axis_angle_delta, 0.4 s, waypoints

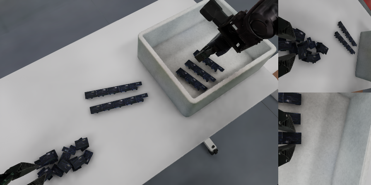R 519 -439 45, 41 10 -91, 24 -97 0, 26. L 436 215 85, 18 -71 -68, -97 -26 0, 32. Camera 172 55 834, 38 -25 -89, -55 -84 0

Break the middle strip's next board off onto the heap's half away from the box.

right position: -0.1 -0.1 -1.0; rotation: -0.44 0.73 -0.53 0.3; gripper: 0.0
left position: 0.2 0.0 1.4; rotation: -0.24 -0.97 0.04 0.3; gripper: 3.2
